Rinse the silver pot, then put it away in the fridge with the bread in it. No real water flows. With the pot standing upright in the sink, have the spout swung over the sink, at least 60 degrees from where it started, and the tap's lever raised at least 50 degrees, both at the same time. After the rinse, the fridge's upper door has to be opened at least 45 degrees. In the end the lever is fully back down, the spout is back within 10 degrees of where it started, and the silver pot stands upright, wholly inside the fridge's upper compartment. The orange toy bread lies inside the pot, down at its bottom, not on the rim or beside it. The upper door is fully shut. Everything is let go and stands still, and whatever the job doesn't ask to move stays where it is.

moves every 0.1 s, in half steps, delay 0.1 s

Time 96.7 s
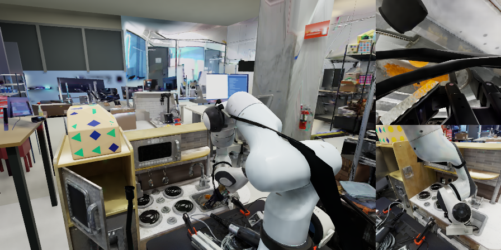C515 R524694508446579529455502411020e540540440

R510512508e481520497
R509512505
R503510501
R499508498
R499506498
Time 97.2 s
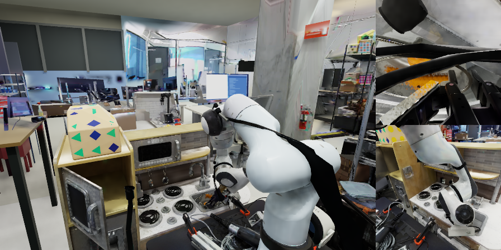C515 R525695509445579529455502411020e538542440

R501506497
R500506496498502501494
R498506496497502499494
R500506496497500499481
R501504497499500498486
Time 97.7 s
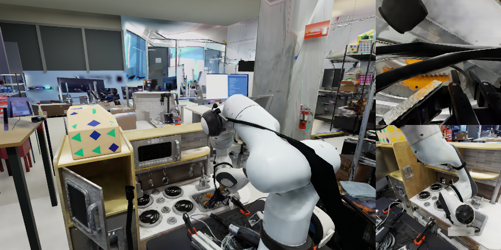C515 R525695509445578529454500411013e538543440

R503504497499500498488e485504496
R503502497499500498491e487504495
R503502497500500500491
R503502497500500500491
R503502497
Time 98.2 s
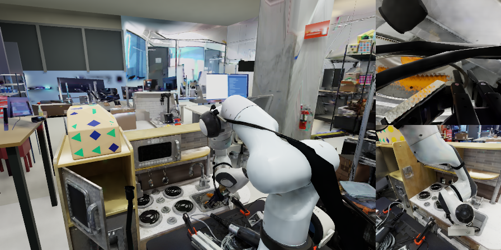C515 R525696509446579528454501411009e536543439

R503502497
R503502497
R503502497
R503480497
R503460497
R504424494
R501386493
R494346487
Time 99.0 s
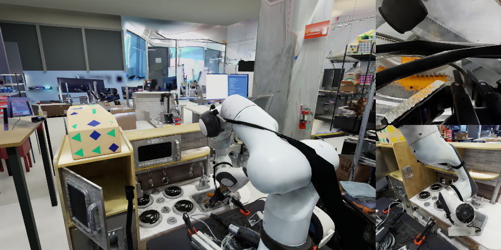C515 R526693510447579529453501411009e536539438

R490320478e497342444
R490354474e497370451
R468362449499492507491
R449370426498488510491
R431368410498484514491
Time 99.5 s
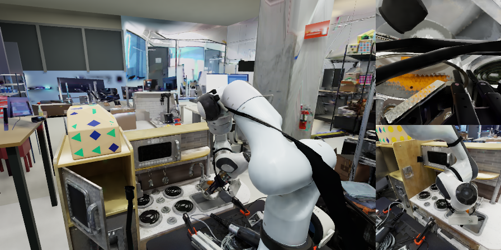C515 R524672510446579530454502411009e534524432

R447392427499488512491
R442384425501486513491
R437378419501484513491
R427366410502482514491
R443388427503486512491
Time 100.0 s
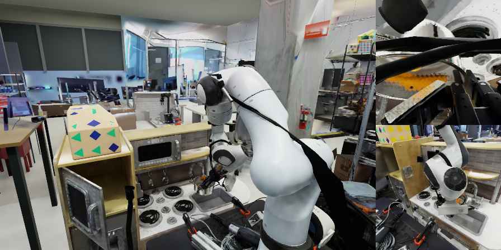C515 R512656498439575526460499408009e534508423

R440388422503484512491
R439388413503482512491
R432388397503480512491
R427386386503480512491
R436396386504480509491
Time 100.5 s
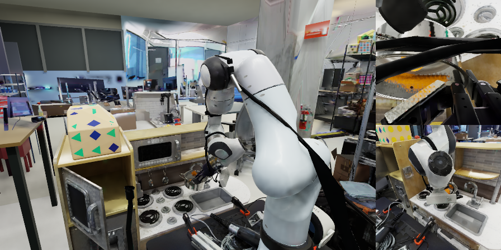C515 R499641485432571521467496406009e536496412

R446408390505480506491
R457420401506482504491
R463430405507482501491
R466436406507482501491
R466440406507482501491
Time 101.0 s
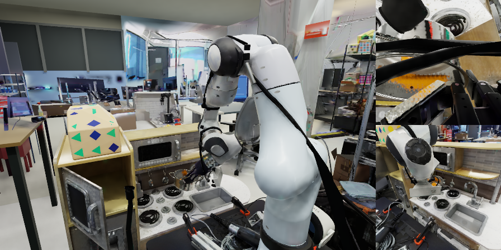C515 R490632469429568515474494404009e540487401

R466444406509482500491
R467448403509484500491
R467450403510484502491
R479456430510488502491
R480458432512488501491
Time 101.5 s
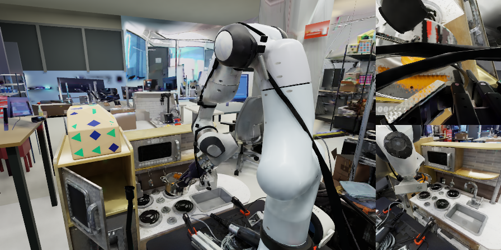C515 R481628451427568508483493402009e543482393

R479460430512488501491
R474460418511488500491
R480464432511490500491
R479462428511488500491
R478462427512488501491
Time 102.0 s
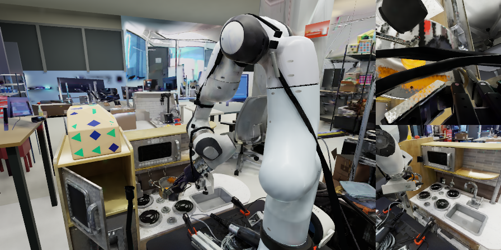C515 R477626439427568505487493401009e544480387

R474462418510486502491
R481464434510488502491
R480464432510488502491
R479462428512488501491
R475462419512486501491
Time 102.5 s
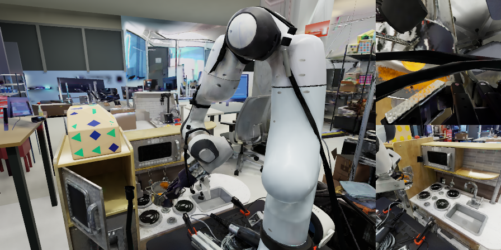C515 R471624425427568500493493400009e546478382

R482464436512488501491
R481464434512488501491
R479464430512488501491
R477464425510486502491
R483466438510488502491
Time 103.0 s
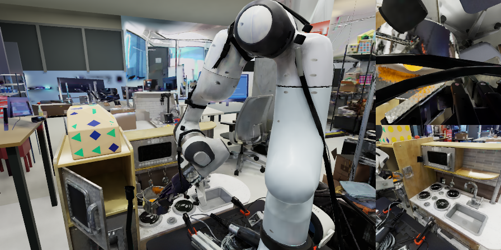C515 R465622410427568496499493400009e547477377

R484468446510488502491
R488468455510490502491
R491470460512492501491
R491470467512492501491
R494472472510492502491
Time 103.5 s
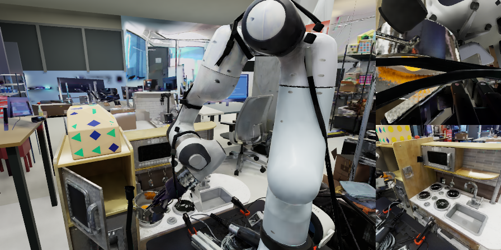C515 R462621401427569493503493400009e547476374

R496472477510492502491
R498472481510494502491
R499472483510494502491
R499472483511494504491
R497472484511494504491
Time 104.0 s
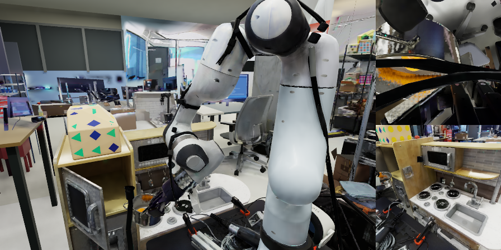C515 R460621396428569491506493400009e547476372

R500474489510494502491
R502476495510494502491
R504476498510496502491
R504476500510496502491
R504476500510496502491
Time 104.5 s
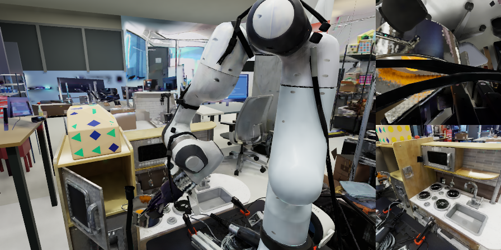C515 R459621395428569491506493400009e548476371

R504474500510496502491
R503476501508496503491
R503482503506498504491
R503490503
R503498503
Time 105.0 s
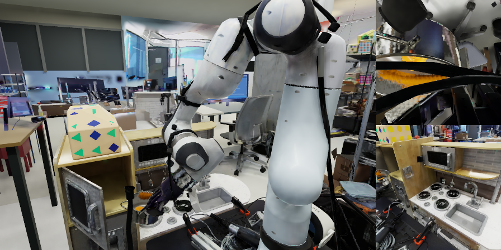C515 R459617395427568492508498400009e551475370

R502502504
R500504504
R497504503
R497504503
R498504501
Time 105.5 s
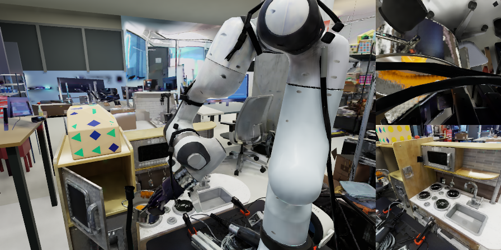C515 R460617395427568493508498400009e552475369

R497504499
R497504499
R497504499
R497504499
R497504499
R496502500
R496502500
R495500502
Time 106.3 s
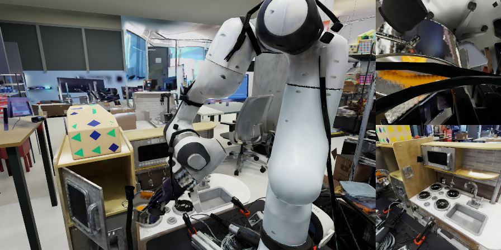C515 R460617395427568493508498400009e551475369

R496500502
hold
hold
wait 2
R473504512
R445506523503498501491
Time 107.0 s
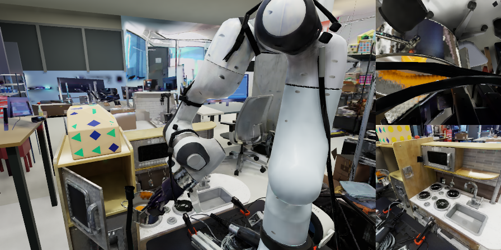C515 R459617395427568493508498400009e549475370

R440510523
R429518528
R424524530502498499491
R435522527
R430522529504498498491
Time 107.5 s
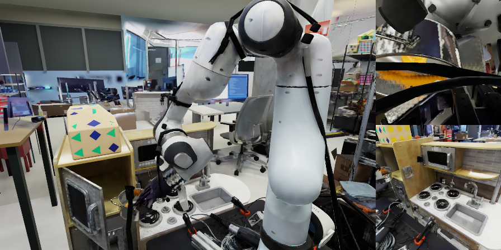C515 R446618400425566493509499400009e542478374

R424524532
R437520526
R432522529505498496491
R428522530505496496491
R439520525505496496491
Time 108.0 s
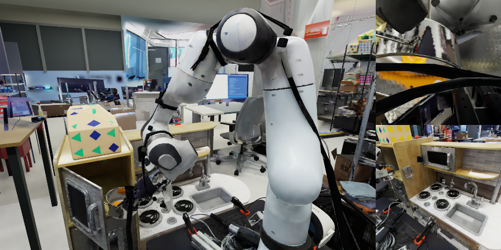C515 R433620405424564493509501400009e532482379

R434522530506498495491e441532505
R429524532506498493491e437536502
R444520526506498493491
R441522529506502493491
R437524535506506493491
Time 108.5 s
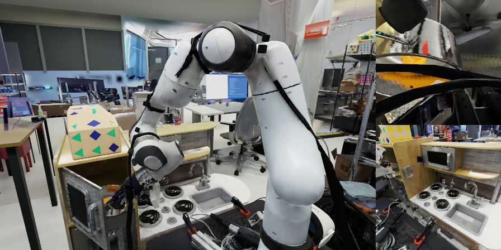C515 R422622411423564495510504401009e523487381

R436526549506514493491
R435526556506522495491e433544478
R445530562508530494491e429546464
R455530560511534495491
R468524541508526494491
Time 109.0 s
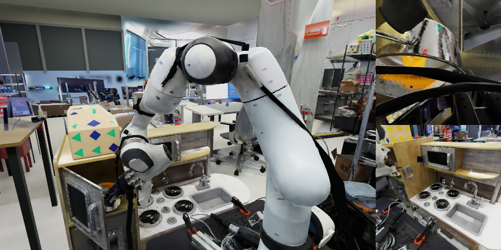C515 R410625422423563508496508400009e513494380

R477520537508522494491
R483516536508520494491e457530449
R486512537509520496491e459530439
R487508525507518497491
R485510511503512497491
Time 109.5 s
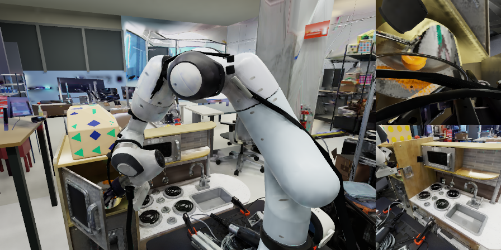C515 R407629430425563521483513402009e506500375

R488510508500510496491
R493508510500508496491e475524450
R495508509498508496491e475524445
R492510501
R490508492
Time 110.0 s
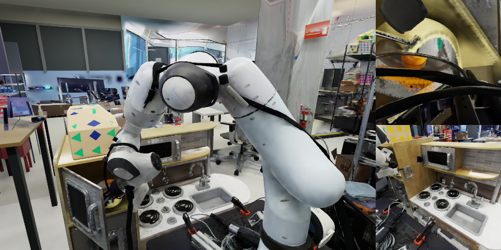C515 R406631433427563525479514403009e502503370

R492504493
R497500497
R498496496
R497494493
R498496490
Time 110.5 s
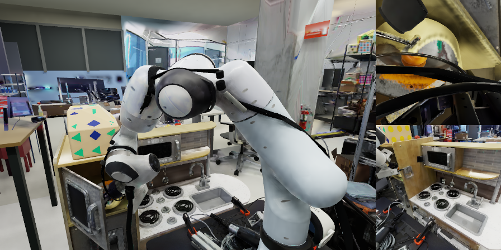C515 R405631433427563526478514403009e500505367

R499500492499498498514
R501502497500498500505
R504502500502500499510e491512467
R505502502e490514458
R505506496499500498509
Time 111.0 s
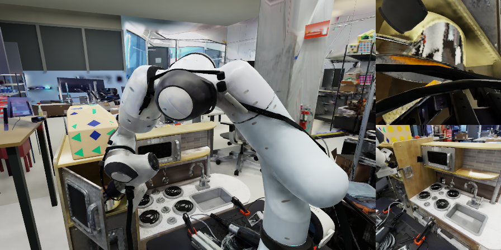C515 R404630433427563526478514403019e500506364

R502510490499498498505
R505506496498498501511
R505500506498500501508e496508477
R506496508500500500513e496506477
R501496502500500500507
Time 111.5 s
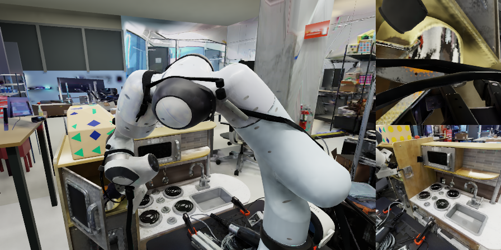C515 R405632432427564525479513403032e498507360

R497500493500500500505
R498500495
hold
hold
hold
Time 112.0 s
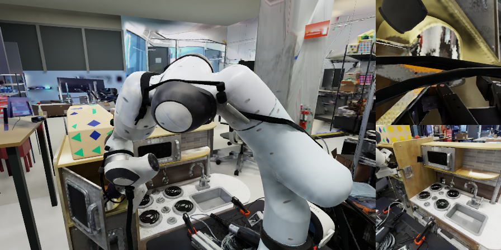C515 R405631431427564524479513403039e498508358

hold
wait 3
R510488493500498500500
R522474490500494500500
R533462485498492501500
R538448483498490501500
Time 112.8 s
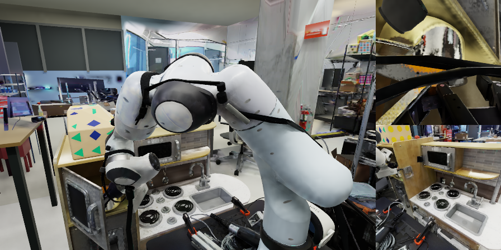C515 R406631432427564524480514403039e499507358

R543444474495486504512
R545444469495482509512e560432510
R552454455495470513510e560434517
R556466444494462516500
R561476435493454519500
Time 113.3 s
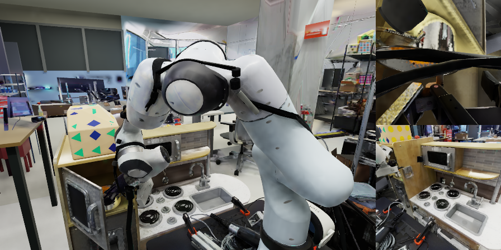C515 R413625427422562511494510401051e505499359

R560478433494452520500
R559476436495450524500
R555474442496450526500
R545480453497460523534e514488531
R536486462498470521534e500500520
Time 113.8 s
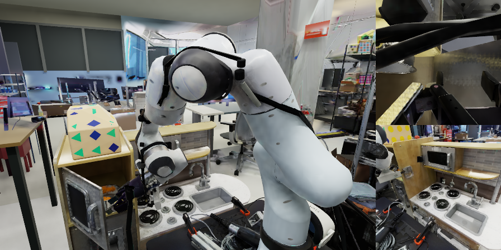C515 R424626413417553481525503403052e509495364

R512510477498492510532
R493536490500508500524
R477556502501522493516
R464566508500532489508
R455562518504532489500
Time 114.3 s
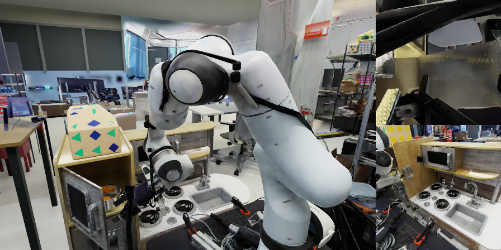C515 R426631409416551480522499402085e507498363

R448552530507530490500e458550460
R445536544511526495500e460548465
R445524553513522499500
R449516558515520500500
R453512561515518500500
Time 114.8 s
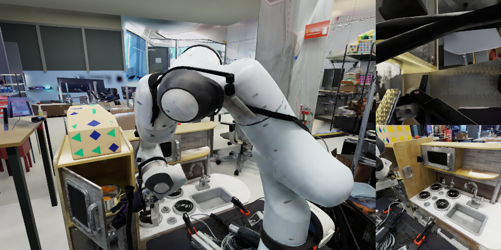C515 R420637411416554492510500401085e502503358

R458508558515518500500
R462508557514516502500
R465508553514516502500e476536480
R467508554515516500500e477538478
R469508553517516499500
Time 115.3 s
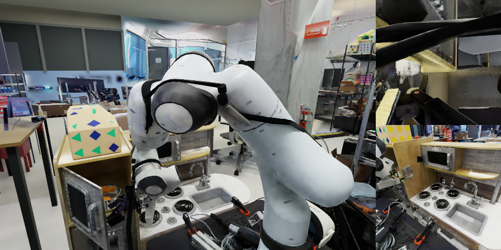C515 R415638419415553501503505400085e498508356

R468508552515514500500
R474506540513512499500
R476506539513512499500
R478504539511512500500
R478504539511512500500e485530481
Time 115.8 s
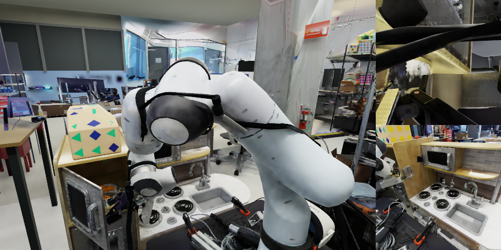C515 R411639425416553508497511401085e496512354

R482504532511510500500e486528480
R483504530511510500500
R484506527508510499500
R483506530508512499500
R482504532509512500500
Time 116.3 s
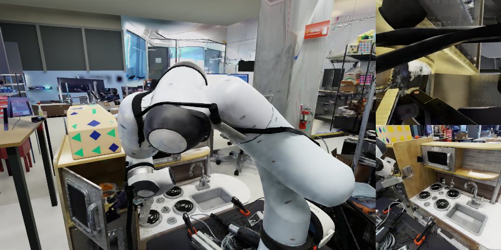C515 R410639428416553512495514401085e494515352

R485504529507510501500
R488504523506508499500e491520489
R491504519506508499500e492518488
R492502517506508499500
R491502515504508500500
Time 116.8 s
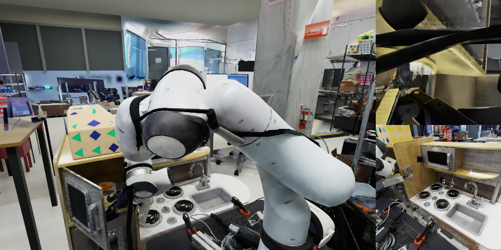C515 R409640429416553514493516401085e494517351

R493502514504506500500
R494502511504506498500
R495502509
R497500503
hold
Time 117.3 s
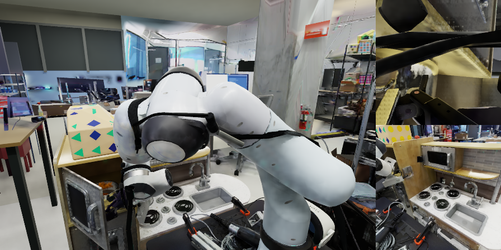C515 R408640431417553518490517402085e493518350

hold
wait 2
R506494473500496500500
R508488446498492501500
R527470424490488498460
R545452414481488497460
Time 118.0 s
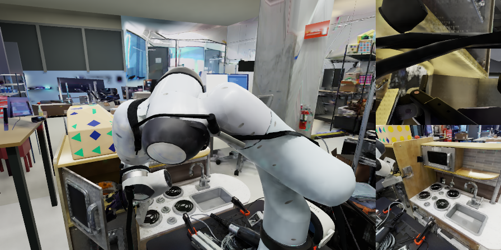C515 R407640428417553517492517402084e494517349

R570426411464486494460
R588406412451486494460
R592408412447490495460
R590416409447492500460
R580434409452494502460
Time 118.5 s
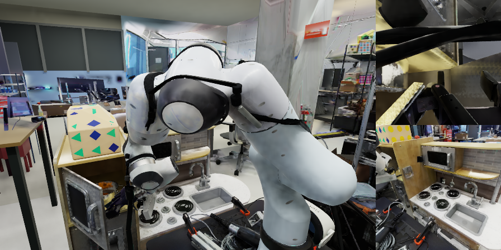C515 R419630415420560500497497400040e504502351

R575452403452494502461
R571464400453494504469
R567472401455494503478
R566478398456496505487
R563482397456498505495
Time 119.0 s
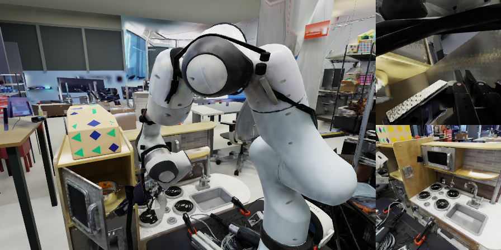C515 R431627402421559486497473404000e515491356

R559486397458498504500
R545484416465496505500
R539484425469496505500
R534482434471496504500
R530484440473496503500
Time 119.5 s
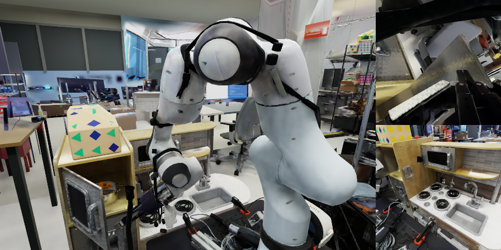C515 R439628390420556478495457410000e520487358

R526482446476496504500
R522482453478496505500
R520482458480496505500
R518482461483496506500
R517482464485496505500
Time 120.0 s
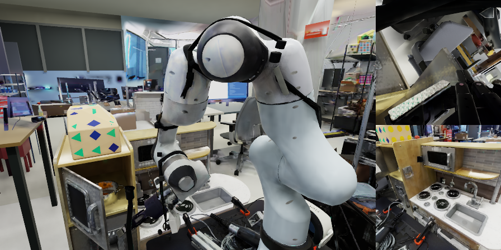C515 R442628384420554474495450414000e521486358

R515480465485496505500
R514480467485498505500
R509480472485498505500
R507480477487498506500
R504478480489496505500e519486529
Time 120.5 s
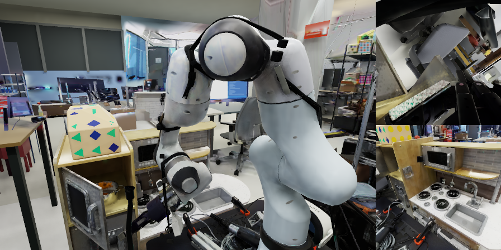C515 R444629381420553472494447416000e522486359

R503478483490496507500e519488529
R502478486492496506500
R502478486492496506500
R503480488494496505500
R504486489
